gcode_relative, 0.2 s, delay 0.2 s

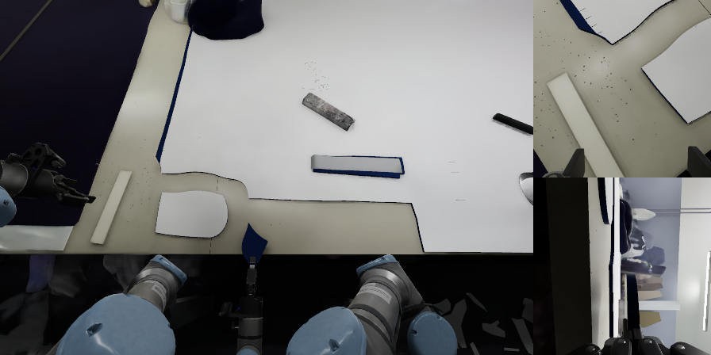R 191 55 36, 100 0 -1, 1 -1 100, 4. L 360 549 252, 21 -15 -97, -58 -82 0, 88. Camera 121 1 875, 42 1 -91, 1 -100 -1

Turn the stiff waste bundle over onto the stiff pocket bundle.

T1 G91 G1 X25.8 Y18.0 Z22.1 A8.2 B8.5 C-1.0 S0.4
